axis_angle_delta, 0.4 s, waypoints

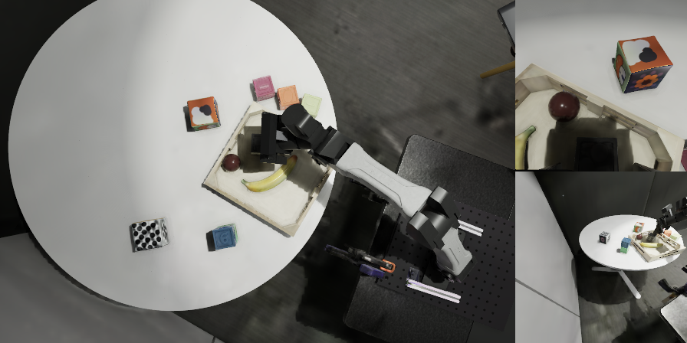R 584 -131 93, 74 23 -63, 32 -95 3, 74. Camera 551 -2 1073, 3 -4 -100, -93 -36 -1

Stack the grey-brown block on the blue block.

position: 1.3 0.5 -5.0; rotation: 0.18 0.96 -0.20 3.5; gripper: 7.4
